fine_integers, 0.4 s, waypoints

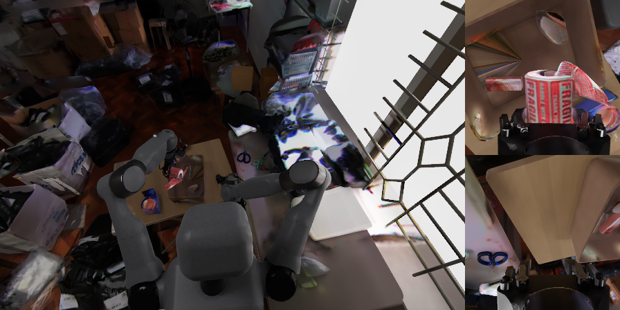R 566 -57 189, 75 10 -65, -1 99 14, 51. L 614 242 185, 7 18 -98, -93 36 0, 69. Camera -124 -65 1223, 62 -4 -78, -9 -100 -2
56604,-5683,18896,630,22832,1684,5080,61414,24220,18501,-16813,24647,1633,6939

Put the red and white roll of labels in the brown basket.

56612,-5671,18924,643,22845,1692,5012,62249,21653,13681,-15783,25400,1455,2854
